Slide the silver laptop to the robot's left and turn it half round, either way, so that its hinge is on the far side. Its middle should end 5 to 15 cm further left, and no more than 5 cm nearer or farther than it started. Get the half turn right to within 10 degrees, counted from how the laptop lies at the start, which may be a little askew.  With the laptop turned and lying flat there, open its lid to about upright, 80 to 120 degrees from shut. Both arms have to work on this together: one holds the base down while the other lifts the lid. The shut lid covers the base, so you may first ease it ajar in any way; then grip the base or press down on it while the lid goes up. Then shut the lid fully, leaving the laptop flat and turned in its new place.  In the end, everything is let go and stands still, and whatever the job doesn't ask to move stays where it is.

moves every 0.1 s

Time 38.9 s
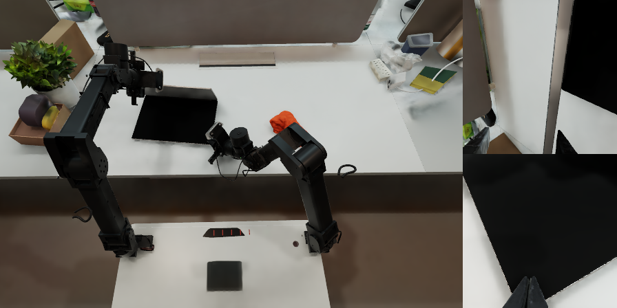C562 R477712378426542552557500582000 L422665417507573568492568427045

R502505499 L508476541504500499500
R502505498 L508480542505500499500
R502505498 L508483541505501499500
R502505498 L508486538509501498500
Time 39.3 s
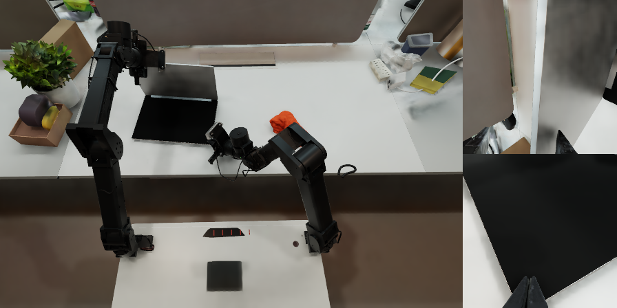C562 R477712378426542552557500582000 L423659432507570571492571430045

R502505498 L508489533513501498500
R502505499 L507491525512501498500
R502505499 L506492520511501498500
R502505498 L505495511506501498500
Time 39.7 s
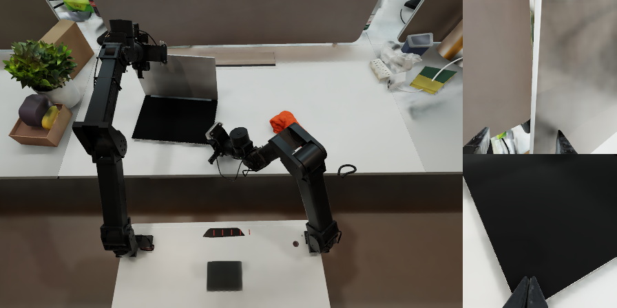C562 R477712378426542552557500582000 L424656442507560579493580440045

R502505498 L504497505503501499500
R502505498 L504498502
R502505498 L504499501
R502505499 L504499501
R502505499 L504499502
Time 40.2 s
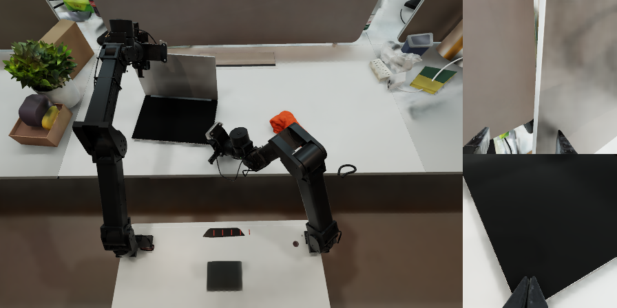C562 R477712378426542552557500582000 L424656442507559580493580441045

R502505498 L503499502
R502505498 L503500501
R502505498 L502500500
R502505499 L502500500
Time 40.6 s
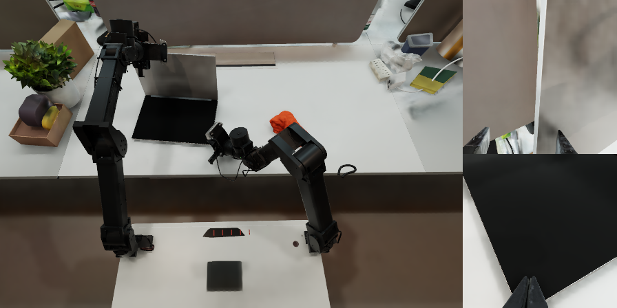C562 R477712378426542552557500582000 L424656443508558581493581442045

R502505498 L502500499
R502505498 L502500498
R502505498 L501502498
R502505499 L500504498
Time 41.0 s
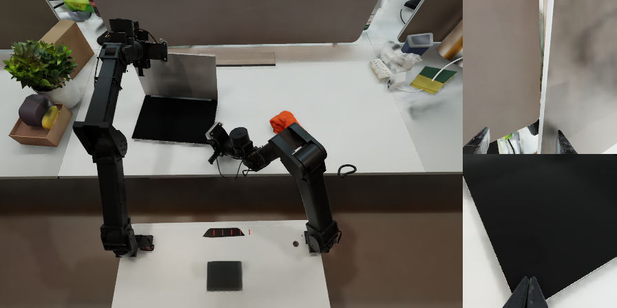C562 R477712378426542552557500582000 L425655443508558581493582443045

R502505499 L500504498
R502505498 L500504498
R502505498 L499502498
R502505498 L498501499
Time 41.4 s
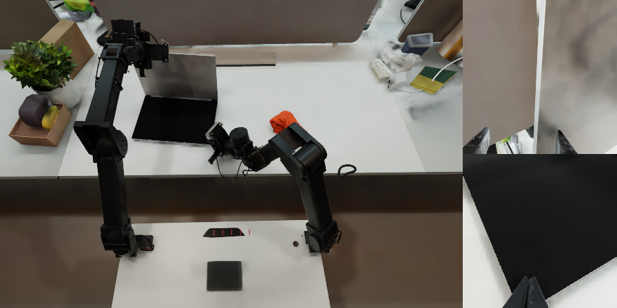C562 R477712378426542552557500582000 L426656443509558581493581442045

R502505498 L497500499
R502505499 L497500499
R502505499 L497500500
R502505498 L498499500
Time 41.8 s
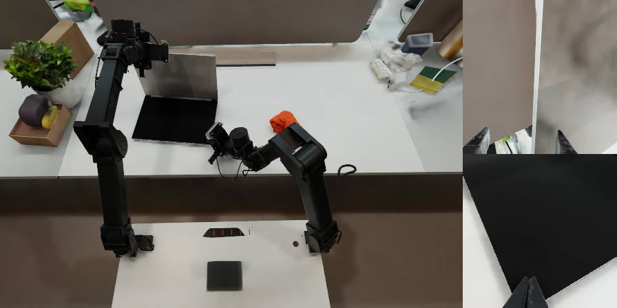C562 R477712378426542552557500582000 L425656443509559580493581442045

R502505498
R502505499
R502505498
R502505498
R502502498 L500506499499500500500
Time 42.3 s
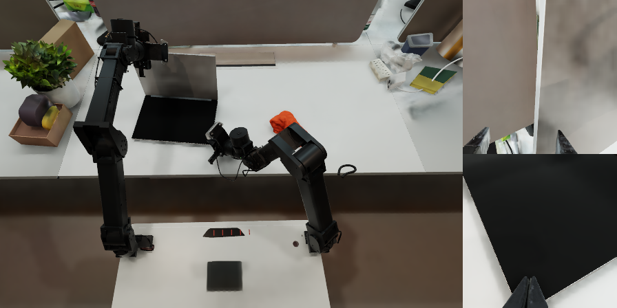C562 R477712378426542552557500582000 L425656442509559580493581442045

R502498498 L499512498498500500500
R503493498 L499518497495500500507
R503487498 L499520496494500501507
R509482494 L500522494492500501507
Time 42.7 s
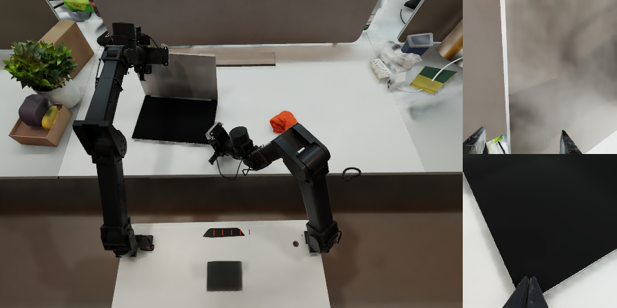C562 R478712377428547551558501581000 L425661441508563577493577437052

R514478490 L500525492490500501500
R519475487503500502500 L500518481488500502500
R522474485503500503500 L501511472487501502500
R519474486503500503514 L501511456484501502500
